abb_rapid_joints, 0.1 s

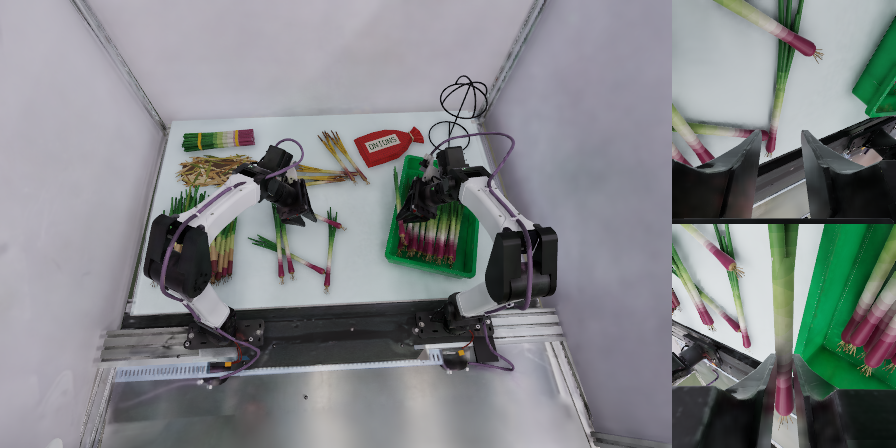R joints 4 85 60 -46 -32 21, 273 -182 123, 22 55 -80, -13 -80 -59, 13. L joints -27 97 72 -44 20 -36, 282 78 118, 15 -46 -87, 7 -88 48, 34. Camera -169 13 963, 45 -1 -89, -5 -100 -1
T_ROB_R: MoveAbsJ [4.3,85.5,60.0,-46.2,-32.2,21.4], vmax, fine, tool0;
T_ROB_R: g_MoveTo 13.0;
T_ROB_L: MoveAbsJ [-26.7,96.8,71.9,-44.1,20.3,-36.4], vmax, fine, tool0;
T_ROB_L: g_MoveTo 33.9;

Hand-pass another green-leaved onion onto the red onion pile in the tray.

T_ROB_R: MoveAbsJ [1.2,84.2,66.1,-59.4,-17.9,16.9], vmax, fine, tool0;
T_ROB_R: g_MoveTo 10.9;
T_ROB_L: MoveAbsJ [-26.5,93.8,73.3,-55.0,6.5,-33.2], vmax, fine, tool0;
T_ROB_L: g_MoveTo 33.6;
